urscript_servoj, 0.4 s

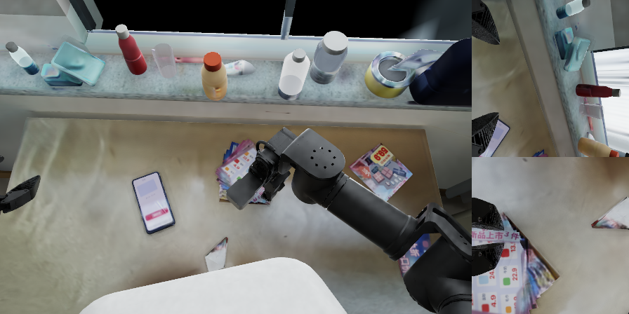R joints -43 -27 65 -89 37 4 85, 396 -67 27, -8 8 -99, 66 75 1, 17. L joints 13 16 45 -132 -17 55 -81, 374 444 236, 74 -32 -59, -39 -92 1, 92. Camera 159 -12 895, 36 2 -93, 5 -100 0
servoj([-0.7559, -0.4775, 1.1399, -1.5498, 0.6460, 0.0652, 1.4819]) # right
rq_move(208) # right
servoj([0.2199, 0.2856, 0.7883, -2.3028, -0.2902, 0.9612, -1.4090]) # left
rq_move(0) # left

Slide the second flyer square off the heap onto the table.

servoj([-0.7570, -0.4727, 1.1509, -1.5354, 0.6509, 0.0713, 1.4731]) # right
rq_move(255) # right
